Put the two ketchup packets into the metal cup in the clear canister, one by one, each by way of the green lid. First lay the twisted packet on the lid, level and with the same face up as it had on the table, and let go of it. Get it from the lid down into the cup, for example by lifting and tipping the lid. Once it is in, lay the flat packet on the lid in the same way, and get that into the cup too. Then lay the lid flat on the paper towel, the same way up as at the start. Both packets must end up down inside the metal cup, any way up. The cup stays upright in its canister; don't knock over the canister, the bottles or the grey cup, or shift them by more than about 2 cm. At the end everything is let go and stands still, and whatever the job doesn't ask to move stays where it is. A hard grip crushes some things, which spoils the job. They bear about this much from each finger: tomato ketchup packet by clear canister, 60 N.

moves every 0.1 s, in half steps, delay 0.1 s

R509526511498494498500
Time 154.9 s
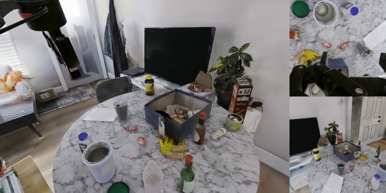C528 R445527342494596529437474574088e356467247

R518552522496488498500
R527576531494482495500
R525566527494484497500
R529570527494482495493
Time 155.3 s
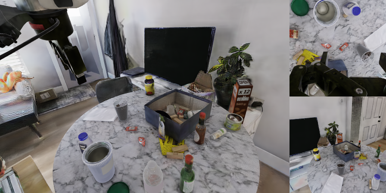C528 R447534345494596527434476571088e359465249

R533572529494480495493
R537580532495478493494
R530564523494482495500
R532566523494482495500
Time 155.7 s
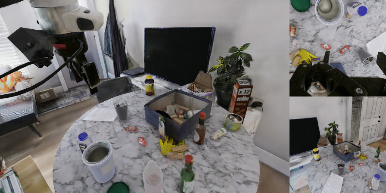C528 R450544349493597524428478566081e366459254

R536570526495480493500
R539578530495478493500
R532564523494482495500
R532568525494480495492
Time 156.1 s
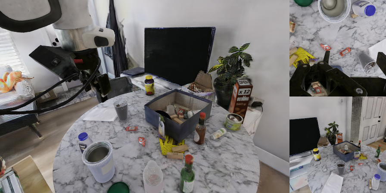C528 R454555353493597522423481561081e375455261

R535570528495480493492
R541578534495478493494
R533562527494482495500
R535564530492482495500
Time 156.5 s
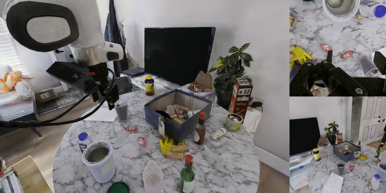C528 R457566357493598519417484554073e383452269

R541566534494480495500
R544574541494478495500
R539560534496482498500
R539564536496482498492
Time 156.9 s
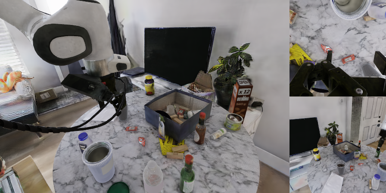C528 R460576360494599514413488547074e391450280

R540568540496482498492
R542576544496480496494
R536562538498484498500
R538568540496484498500
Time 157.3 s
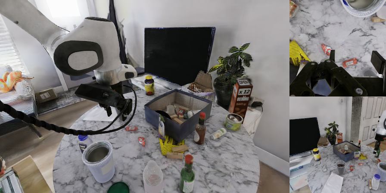C528 R464586364494599511409490540066e399451292

R540572540496482496500
R544578545496480496500
R536564538498484496500
R538568540496484496492
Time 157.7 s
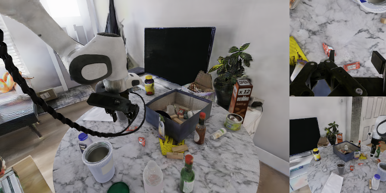C528 R467596368495600508406493532067e406454304

R538572544496482496492
R539580548496480496494
R534564542498484498500
R536570542498484496500
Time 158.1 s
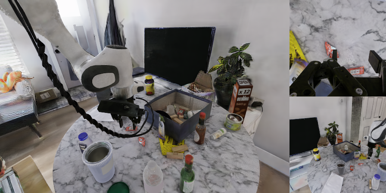C528 R471606372496600505403495524058e411459315

R540574544498482496500
R540578546498480496500
R536566540498484498500
R535562536500486498492
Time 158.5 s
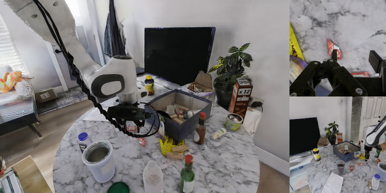C528 R474616377498600502401498516059e416465325

R533552533500488498492
R531546531502488498494
R529538529502490498500
R526532525502492498500
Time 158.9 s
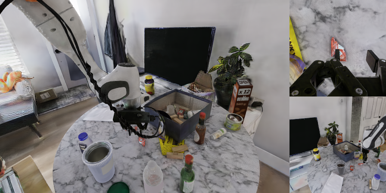C528 R477625380499600500400499509051e420472332

R522526522502494498500
R520522520502494498500
R518520518502494498500
R518518518502492498500
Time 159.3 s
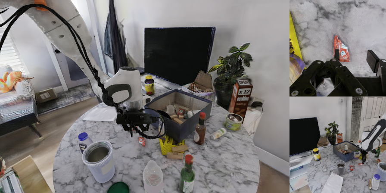C528 R479628382499600499400499508052e422475335

R518518518502492498500
R517514516502494500500
R515510514
R515506510
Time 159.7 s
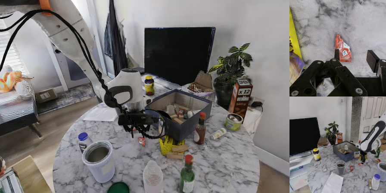C528 R480631383500600499400500505052e423477336

R513502509
R511500507
R509500507
R506500503
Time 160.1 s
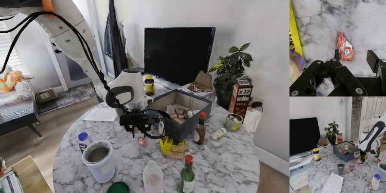C528 R481631384500600499400500505052e424478337

hold
hold
hold
hold
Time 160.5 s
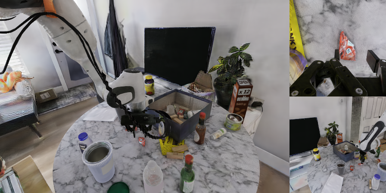C528 R481631384499600500400499504052e425479337

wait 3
R505512511
R510524521
R512526523
R508534517
R505538511
R503532506
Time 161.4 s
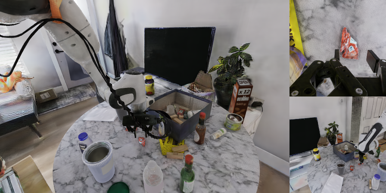C528 R482634387499600500400499503052e426481339

R506530505
R506524505
R505522507
R503520506
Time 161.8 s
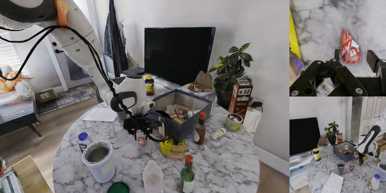C528 R482639386499600499400499503052e427484340

R503520506
R503522506
R504516504
R504510504
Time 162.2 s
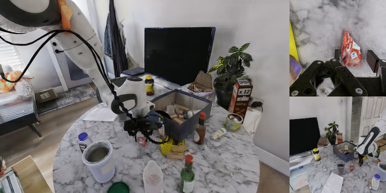C528 R482641387499600499400499503052e428486341

R504504504
R503502506
R503500506
R502502504
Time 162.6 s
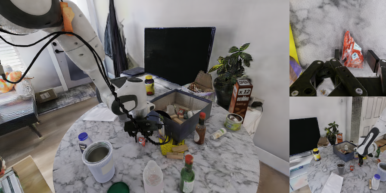C528 R483642387499600499400499503052e429487341

hold
hold
hold
hold
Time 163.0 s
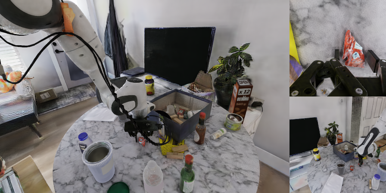C528 R483642387499600500400499504052e429487341

hold
hold
R500498500500502498460
R500498500500500498460
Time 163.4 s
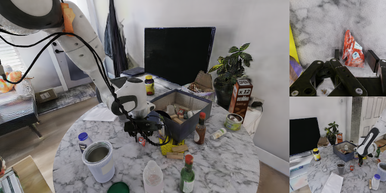C528 R483642387499600500400499504051e429487342

R500500500500500500460
R496502498498500500461
R495496493498500500467
R494496495498500500467
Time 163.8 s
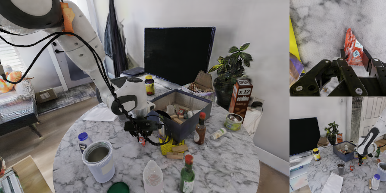C528 R483642388500600500400500504033e429487341

R494496495498500500467
R494496495
R495496493
R494496495
R494496495
R495488493
R495480493
R492442477
R490404459
R486372440
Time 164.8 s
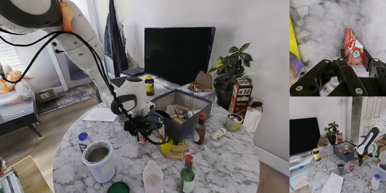C528 R483640388500600500400500504033e428485340

R479352426500498502490
R473356403502494502490
R468366382504488502490
R466394376506484505490
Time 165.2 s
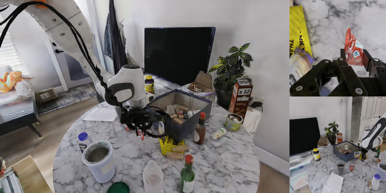C528 R483623380501600502400501505033e422473331

R468418376508482505490
R474434381510482503490
R478452415508486503490
R477454425510486501490
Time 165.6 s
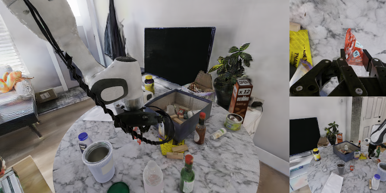C528 R481613363500600504400500499033e418462317

R477456429512484499490
R478452419514484499490
R484460438512488499490
R480460434510490497490
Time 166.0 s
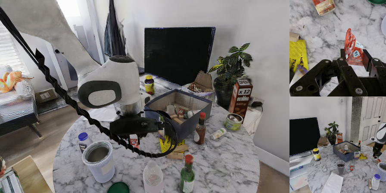C528 R478609352498600508400498493033e414457309

R473462431510488497490
R469464429510488497490
R462466422508492497490
R456468417508494497490
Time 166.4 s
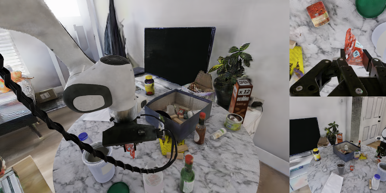C528 R475606342497599511401498489033e410454302

R461472432506494497490
R455476431506496497490
R451478429505496494490
R460480440505496494490
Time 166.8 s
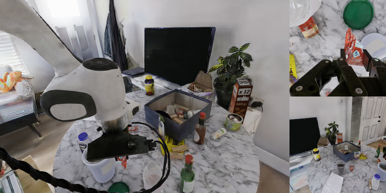C528 R468605332496599512401497488033e405452295

R462496442505494494490
R465510446505494494490
R478534462503496494490
R488552481502496496490
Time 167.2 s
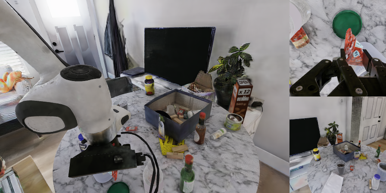C528 R462606324496599513401498488033e401451291

R500566498500496496490
R510578503498494496490
R520584502494494495490
R528588503494494497490
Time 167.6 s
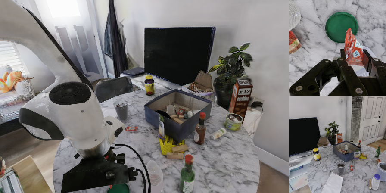C528 R458614323497599516401499489033e407453299

R530588505494494497490
R529582507494494497490
R528564505496496498490
R528554503
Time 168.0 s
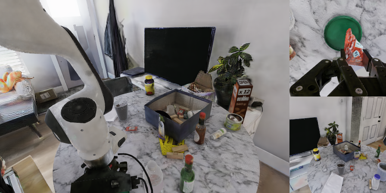C528 R458625324497599514401498488033e417460313

R528544503
R526536503
R524532504
R521528506
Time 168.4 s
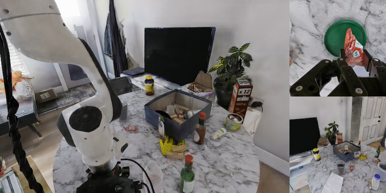C528 R459631323497599513401498488033e422465319

R521526506
R520526506
R520524506
R518520506
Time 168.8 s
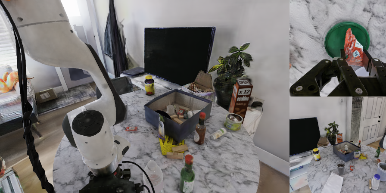C528 R459635323497599512401498488033e425468322

R518516506
R518510506
R517506508
R517504508
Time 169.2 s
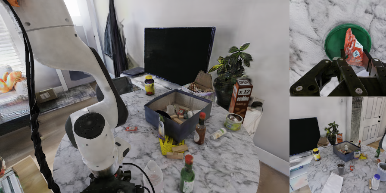C528 R459637323497599512401498487033e426469323

R515502508
R514502505
R510502503
R504502502
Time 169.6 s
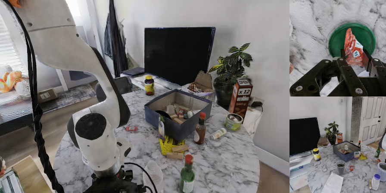C528 R461637324498599513401500487033e427470323

hold
R496500502
R496500502
hold
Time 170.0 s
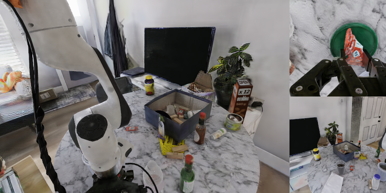C528 R461637324498599514401500487033e428470323

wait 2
R500502500
R500506502
R500508504
R500510504
R500508504500498500514
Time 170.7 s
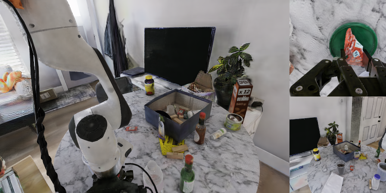C528 R461638324498599514401500487033e428470323

R500506502500498500513e496506516
R502504502500498500513e495504514
R502502500498500498507
hold
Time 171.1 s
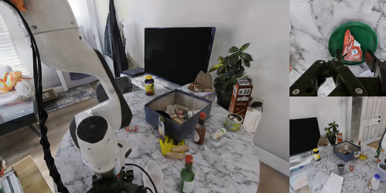C528 R461638325497599514401499486046e428471324

hold
hold
hold
hold
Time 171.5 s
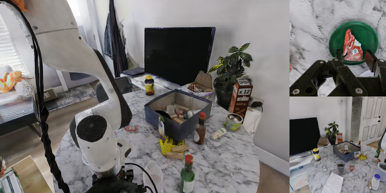C528 R461639325498599514401500486046e427471325

hold
hold
R500476502
R500450502
R487450493496488500493
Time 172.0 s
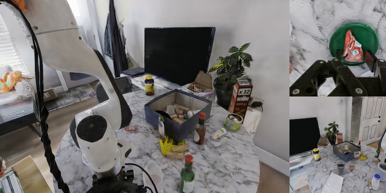C528 R461638325498599513401500486046e427471325

R470454481490478497493
R453464471486470495487
R443472466482464494493
R441486468482460494483
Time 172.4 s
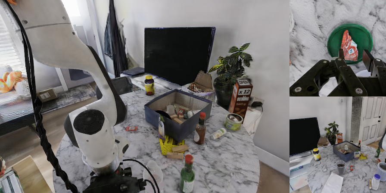C528 R459635322498600509403500476035e424469324

R447494471484464494490
R458496478488472495491
R476506482490478497500e407524585
R485516488494486497500e384544611
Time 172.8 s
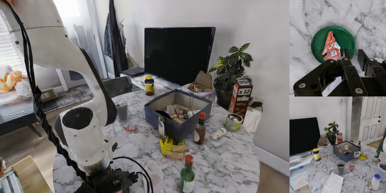C528 R453635319499600502407500463021e418469329

R491520491496488498500e395550604
R495524489496490498500
R497524486494492499500
R500522482496494500500e461546552
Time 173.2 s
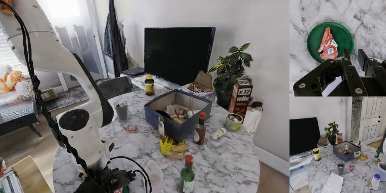C528 R451637320500600502409501459021e404474342

R504522484
R505522488e478540538
R503518490e479534530
R501512492
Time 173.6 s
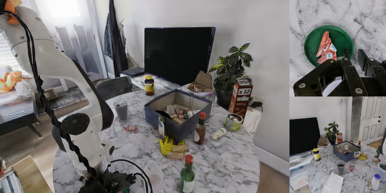C528 R451640319501600501409501459021e398480349

R499508492
R497504494
R495502493
R494500495
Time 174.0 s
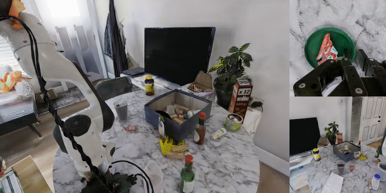C528 R452641318501600500409501458021e396483351

R494500495
R494500495
R494500495
R494500495
R494500495
R494500495
R494500497
R496500498
hold
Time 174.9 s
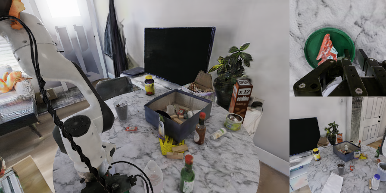C528 R451641318501600500409501459021e396483351

hold
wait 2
R498500502500498502479
R498500502500498502479
R498500502500498502481
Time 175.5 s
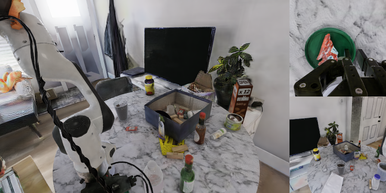C528 R451641317501600500409501458014e396483351

R500500504500498502491
R500500504
R502500504
R501500506
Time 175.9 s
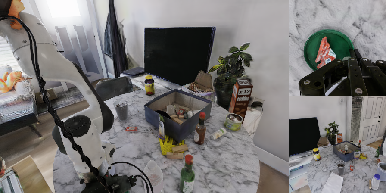C528 R451641317500600500410500457004e396483351

R501500506
R501500506
R501500506
R502500504
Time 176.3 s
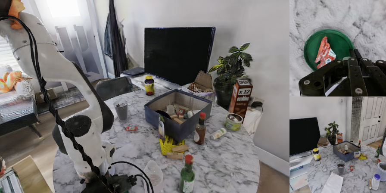C528 R451641317500600499410500457004e396483351

R502490504
R502480504
R502452498e479454464
R507424491500506498496e476424435
R506390480500512496496
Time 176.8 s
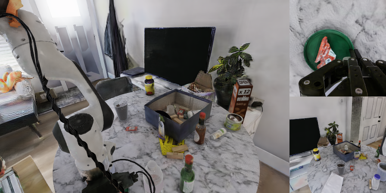C528 R452639318499600499412499452004e396480348

R498368478500516496496
R483350486504520498496
R468346501508522501496
R455344510510522503496e273454377
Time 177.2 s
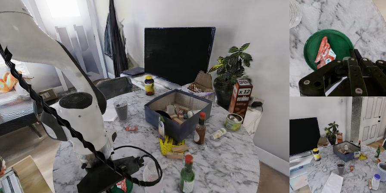C528 R458621314502600496414500449004e391466334

R453334507506522505496e210524427
R467354509502520500496e224548466
R483334530499518494496e197586478
R501358534497516488496e240588486
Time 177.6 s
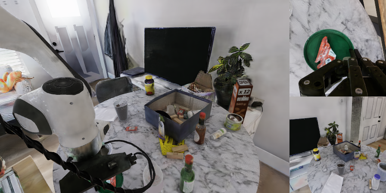C528 R451609312493600501413494452004e376460322

R500358544496514483496
R485404553493516485496
R471438565495518489496
R474464560497518492496
